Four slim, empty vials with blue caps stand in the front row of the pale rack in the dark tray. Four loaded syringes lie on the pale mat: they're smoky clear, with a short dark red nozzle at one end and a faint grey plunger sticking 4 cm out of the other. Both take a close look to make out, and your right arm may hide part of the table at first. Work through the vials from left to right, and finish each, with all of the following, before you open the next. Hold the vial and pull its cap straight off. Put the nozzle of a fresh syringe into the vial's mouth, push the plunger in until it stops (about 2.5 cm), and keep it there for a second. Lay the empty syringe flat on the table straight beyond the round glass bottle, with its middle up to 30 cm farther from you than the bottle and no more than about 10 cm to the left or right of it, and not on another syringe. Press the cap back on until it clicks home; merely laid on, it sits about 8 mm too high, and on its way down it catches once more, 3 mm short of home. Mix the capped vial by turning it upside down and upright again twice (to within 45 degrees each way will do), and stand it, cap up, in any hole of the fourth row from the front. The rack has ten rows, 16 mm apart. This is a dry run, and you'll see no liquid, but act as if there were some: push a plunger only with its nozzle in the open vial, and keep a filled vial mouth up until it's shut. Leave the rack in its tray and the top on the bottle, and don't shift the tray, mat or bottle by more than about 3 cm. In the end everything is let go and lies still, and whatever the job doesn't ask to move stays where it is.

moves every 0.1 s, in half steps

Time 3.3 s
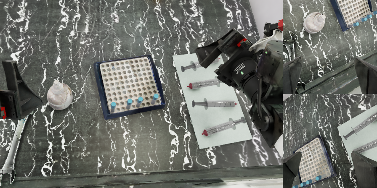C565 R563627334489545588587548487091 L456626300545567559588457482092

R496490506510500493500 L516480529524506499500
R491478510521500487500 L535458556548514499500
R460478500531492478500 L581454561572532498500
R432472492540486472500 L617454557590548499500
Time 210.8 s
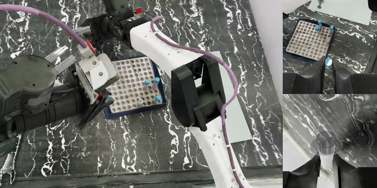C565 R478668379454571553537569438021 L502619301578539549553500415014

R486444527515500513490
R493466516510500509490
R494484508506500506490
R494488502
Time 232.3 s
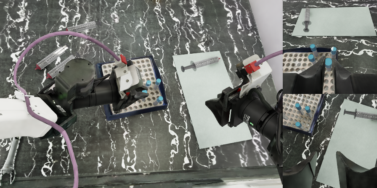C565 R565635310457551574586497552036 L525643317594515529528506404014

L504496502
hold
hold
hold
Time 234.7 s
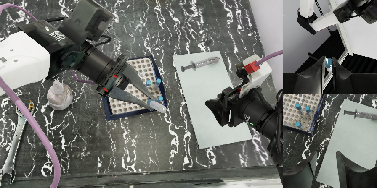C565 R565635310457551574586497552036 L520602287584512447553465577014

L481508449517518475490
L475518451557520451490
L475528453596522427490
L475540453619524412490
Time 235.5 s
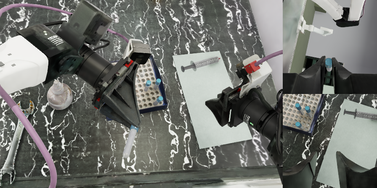C565 R565635310457551574586497552036 L515609282583512445515401502014

L502560494652526392490
L508558502656526390490
L514550507644526398490
L516542509631524405490
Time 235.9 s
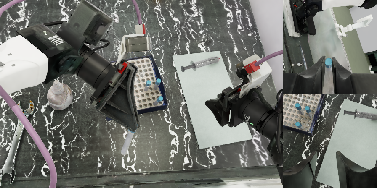C565 R565635310457551574586497552036 L516615284583513446473425440014

L512528499588520435490
L507518490546514463490
L497502474484508505490
L492492464438502537490
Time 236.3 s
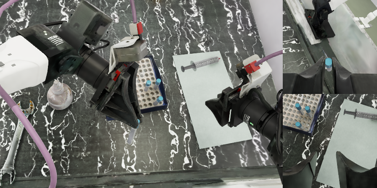C565 R565635310457551574586497552036 L517617286583513446460447425014

L488478457396496564490
L486468455367494583490
L492458460351492594490
L496452466342490599490
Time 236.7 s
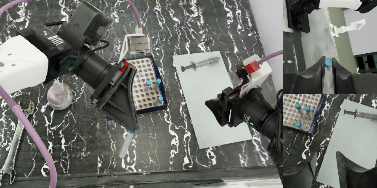C565 R565635310457551574586497552036 L515613283583512446490407464014

L503450476338490603490
L509450484336490603490
L514454495334490605490
L520460503334490605490
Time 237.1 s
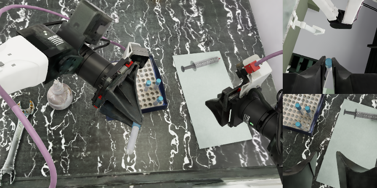C565 R565635310457551574586497552036 L516606282583511445533411532014

L522470507342492599490
L522480509353492592490
L512502499388494574490
L503520486419498558490
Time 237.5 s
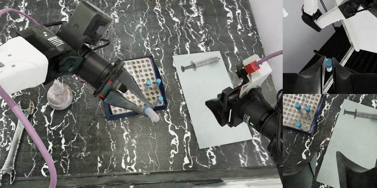C565 R565635310457551574586497552036 L518602285583510445554462575014

L498534494482498529490
L500542508532496510490
L497546548591490491490
L492558580627486481490
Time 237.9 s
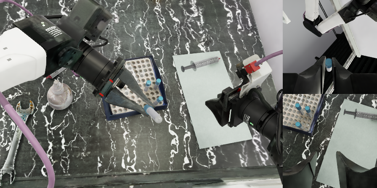C565 R565635310457551574586497552036 L518602287585520451552450569014

L482570609651482482490
L477572621665480487490
L475562623677482494490
L473544625686482498490
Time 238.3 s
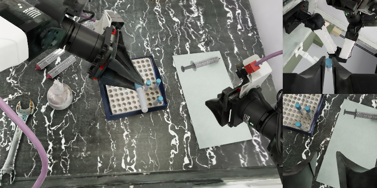C565 R565635310457551574586497552036 L515609304591538484541411521014

L463528628690478509490
L458522638689472517490
L452512646687460528490
L448500647684448534490
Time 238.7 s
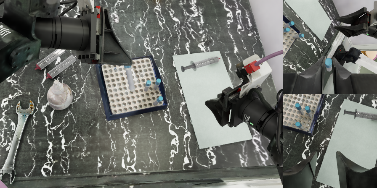C565 R565635310457551574586497552036 L508611320588537530548426452014

L460514600674442538490
L477524551666440537490
L502584500622460539490
L509628484584472537490
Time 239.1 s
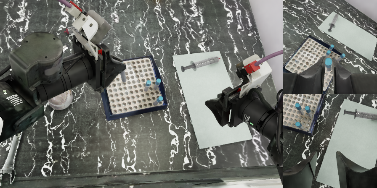C565 R565635310457551574586497552036 L507623321575520563566479428014

L492626506551476527490
L481622519529480520490
L477590521515486513490
L481564517512490509490
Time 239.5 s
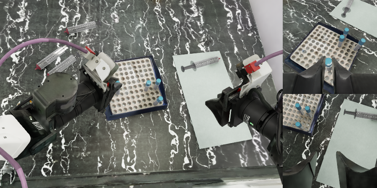C565 R565635310457551574586497552036 L506643322569523569572495430014

L483542511508492504490
L482538507506494506490
L482532505504494506490
L484526503504494506490
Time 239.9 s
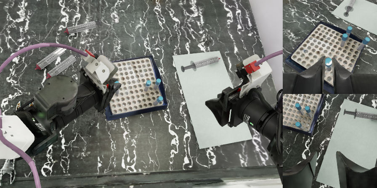C565 R565635310457551574586497552036 L505645323568521570572496431014

L484526501504494506490
L484528501502494506490
L484530499502496506490
L486530499502496506490
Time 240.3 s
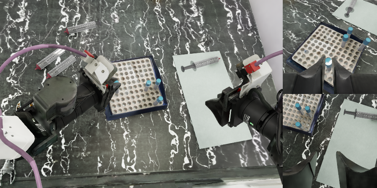C565 R565635310457551574586497552036 L505645323568521571573497431014

L486528499500496506490
L492512502
L496498504
L500494502
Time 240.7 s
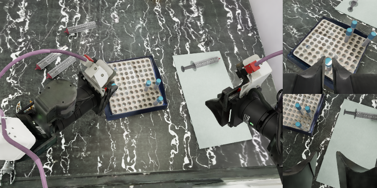C565 R565635310457551574586497552036 L503648323566522572574498433014

hold
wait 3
L498506500
L496512502498500502490
L494514502
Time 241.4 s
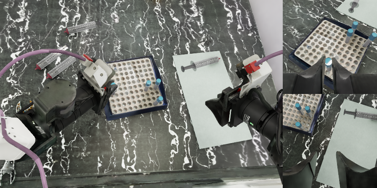C565 R565635310457551574586497552036 L503648323565522572574499433014

L496516502496500504490
L498514500
L500510500
L500510500
L500510500
L502510498
L502510498
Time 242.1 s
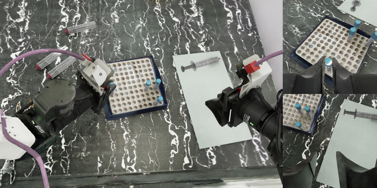C565 R565635310457551574586497552036 L502649324565523573575499434014

L502510498
L502508498
L500504500
hold
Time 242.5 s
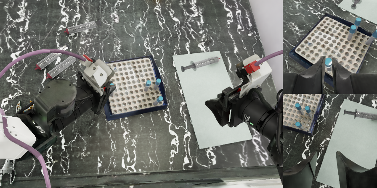C565 R565635310457551574586497552036 L502650323565524572575499434014

hold
L502496500
L504496500
L504494500
L504494500
L504494500
L504494500
L502494502
L502494502
L504494502
L502496502
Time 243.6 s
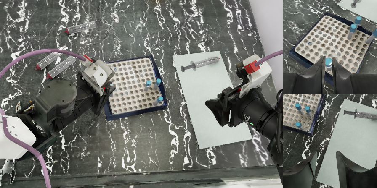C565 R565635310457551574586497552036 L502651323565525572575499433014

L502496502
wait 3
L500500500500500500490
L500504500
L500506500498500502490
L500514500
L502524502496500504490
L500534500494500506490
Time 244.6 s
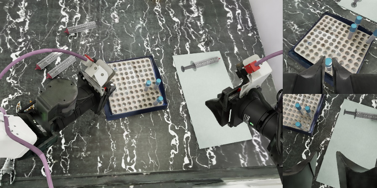C565 R565635310457551574586497552036 L502652324565526572575499433014

L500534500494500506490
L500520500
L500512500
L500506500
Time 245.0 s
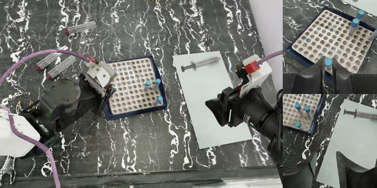C565 R565635310457551574586497552036 L502655324564529571575499433014

L498506500
L498506500
L498506500
L498504500
L498502500
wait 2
R515488525510522497500 L500500500500500500516
